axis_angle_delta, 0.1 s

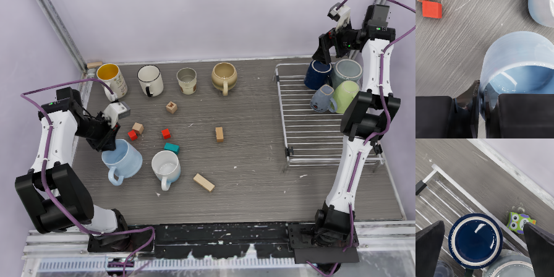R 596 -383 195, 67 51 -54, 64 -77 7, 89. L 265 331 146, 27 -40 -88, -77 -64 6, 6. Camera -178 0 942, 50 3 -87, -1 -100 -5

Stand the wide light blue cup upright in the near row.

right position: -1.1 0.2 -2.0; rotation: 0.29 0.93 0.22 4.5
left position: 0.3 0.4 -1.5; rotation: 0.66 -0.42 -0.63 7.1; gripper: 0.0
